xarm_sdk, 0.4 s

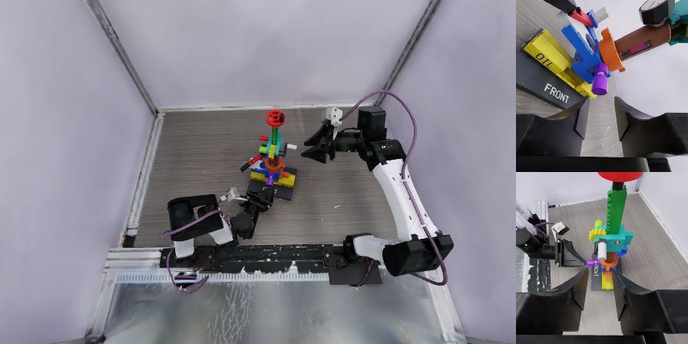R 268 -122 329, 25 94 -25, 97 -25 1, 39. L 224 -2 120, 96 -28 0, -13 -45 88, 42. Camera -164 11 956, 49 2 -87, -1 -100 -3
right.set_servo_cartesian([267.8, -122.2, 328.7, 176.8, -75.5, 78.6])
right.set_gripper_position(372)
left.set_servo_cartesian([223.8, -1.7, 119.8, 90.1, -27.8, 73.9])
left.set_gripper_position(396)

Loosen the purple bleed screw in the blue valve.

right.set_servo_cartesian([267.6, -122.2, 328.6, 177.4, -75.5, 78.1])
right.set_gripper_position(379)
left.set_servo_cartesian([222.8, 3.6, 118.7, 90.6, -29.2, 74.3])
left.set_gripper_position(401)
